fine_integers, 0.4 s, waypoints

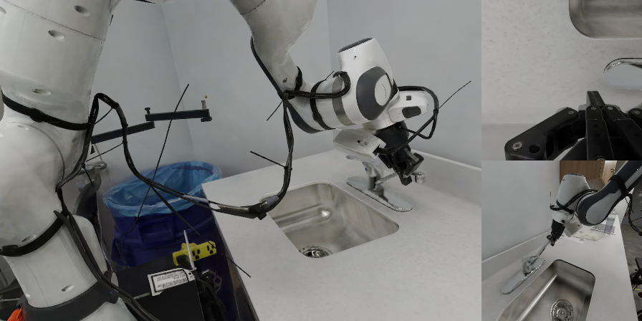R 707 68 118, 35 -1 -94, 3 100 0, 0. Camera 190 -454 441, 23 92 -31, 94 -29 -16
70745,6808,11800,429,27822,-71,35

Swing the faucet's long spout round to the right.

70704,6574,15835,333,27958,-10,4035
